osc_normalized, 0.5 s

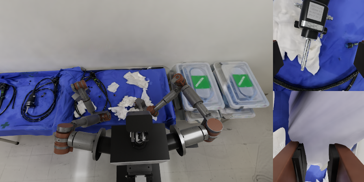R 396 4 71, 61 55 -57, 50 29 82, 16. L 452 465 144, 24 3 -97, 66 -74 14, 72. Camera -174 22 1321, 49 -3 -87, -5 -100 0

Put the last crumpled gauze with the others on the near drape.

[-0.024, -0.006, 0.045, 0.011, -0.007, -0.018, -0.27, 0.000, 0.000, 0.000, 0.000, 0.000, 0.000, -1.00]
